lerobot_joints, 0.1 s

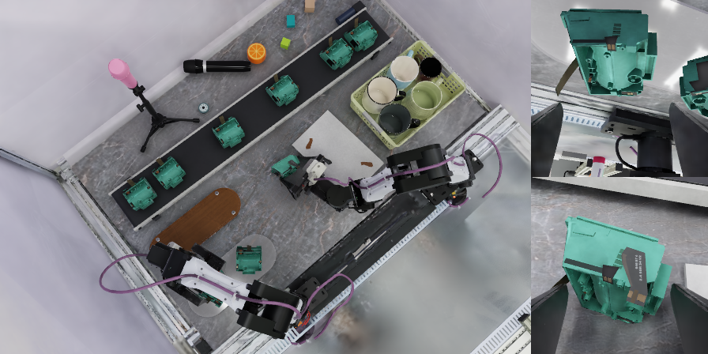R joints 64 127 50 66 50 8, 318 61 44, 96 23 -14, 23 -97 0, 83. L joints 29 99 69 -67 -7 8, 197 444 85, -16 5 -99, 33 -94 -10, 82. Camera 138 300 1402, 15 -12 -98, -62 -78 0
{"right_j1.pos": 64.2, "right_j2.pos": 127.2, "right_j3.pos": 50.1, "right_j4.pos": 65.6, "right_j5.pos": 50.2, "right_j6.pos": 7.5, "right_grip.pos": 98, "left_j1.pos": 29.0, "left_j2.pos": 98.9, "left_j3.pos": 69.1, "left_j4.pos": -67.3, "left_j5.pos": -7.4, "left_j6.pos": 8.4, "left_grip.pos": 97}

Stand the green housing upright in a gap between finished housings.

{"right_j1.pos": 64.2, "right_j2.pos": 127.2, "right_j3.pos": 50.1, "right_j4.pos": 65.6, "right_j5.pos": 50.2, "right_j6.pos": 7.5, "right_grip.pos": 94, "left_j1.pos": 29.0, "left_j2.pos": 98.9, "left_j3.pos": 69.1, "left_j4.pos": -67.3, "left_j5.pos": -7.4, "left_j6.pos": 8.4, "left_grip.pos": 98}
